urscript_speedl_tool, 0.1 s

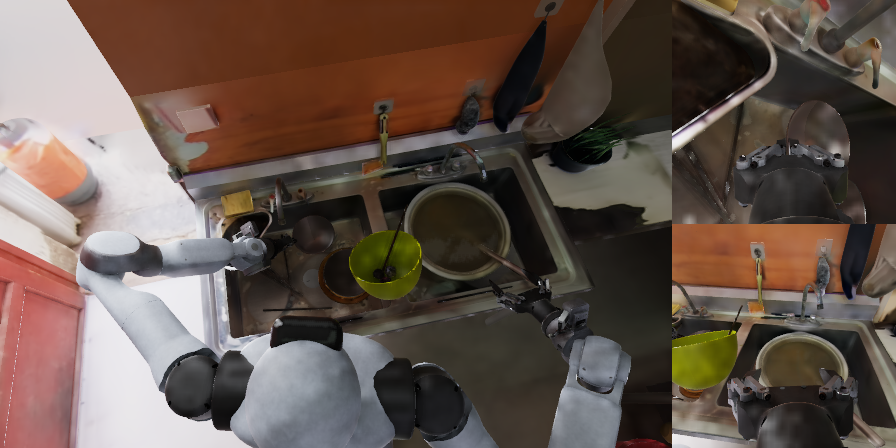R 430 993 302, -25 58 78, 95 -2 32, 90. L -149 1287 517, 37 81 46, 80 -53 28, 5. Camera 1409, -1 91 41, 100 1 0

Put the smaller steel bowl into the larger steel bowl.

speedl(in_tool([0.000, 0.000, 0.000, 0.00, 0.00, 0.00]), a=5) # right
rq_move(0) # right
speedl(in_tool([0.003, 0.036, -0.046, -0.08, -0.05, -0.06]), a=5) # left
rq_move(255) # left
